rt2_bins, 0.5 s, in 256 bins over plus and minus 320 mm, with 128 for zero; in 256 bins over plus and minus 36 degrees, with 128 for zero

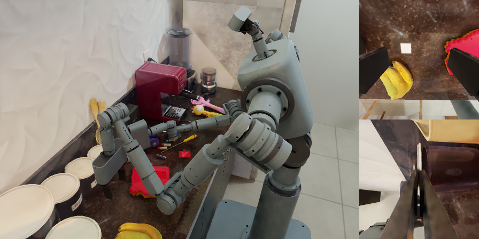R 627 189 116, 62 78 -7, -5 -5 -100, 1. L 467 410 144, 1 0 -100, -1 -100 0, 88. Camera -27 995 948, 31 -77 -56, -93 -37 0

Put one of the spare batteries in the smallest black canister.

0 118 124 141 128 128 128 255 128 128 128 128 128 128 1
